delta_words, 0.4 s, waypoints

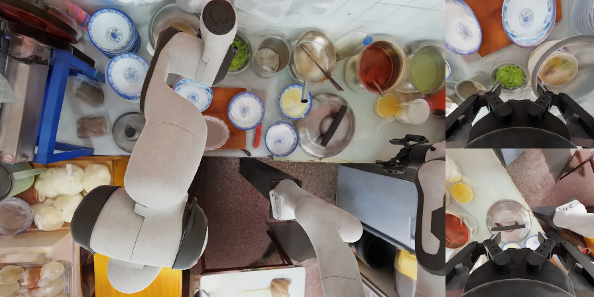R 692 619 -81, 0 100 -1, -59 -1 -80, 85. L 86 741 299, 10 97 21, -92 1 38, 85. Camera 969, 14 99 -9, 99 -14 0

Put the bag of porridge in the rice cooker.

R right 0 tipaway 0 L right 142 down 39 near 105 tipaway 11 cw 4 tipright 5 open 1
